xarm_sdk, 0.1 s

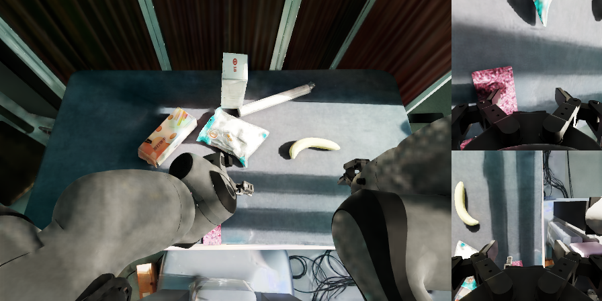R 334 -259 315, 2 -1 -100, -100 2 -2, 85. L 416 -34 30, 3 -43 -90, 7 -90 43, 85. Camera 217 -5 850, 40 2 -91, 3 -100 -1
right.set_servo_cartesian([333.5, -258.7, 314.6, -179.0, -0.4, -91.4])
right.set_gripper_position(849)
left.set_servo_cartesian([415.8, -34.3, 29.7, 154.8, 0.2, 4.2])
left.set_gripper_position(850)

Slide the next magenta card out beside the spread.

left.set_servo_cartesian([413.7, -20.7, 48.9, 154.9, 0.5, 5.2])
